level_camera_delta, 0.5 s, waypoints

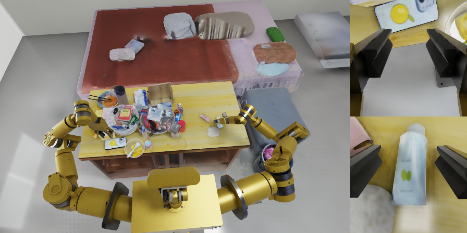R 309 1287 757, -13 85 51, 97 1 23, 60. L -439 1128 552, 0 100 7, 100 0 -9, 40. Camera 1322, -1 85 52, 100 1 0

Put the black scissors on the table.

R486366492498484499528 L500500500500500500501
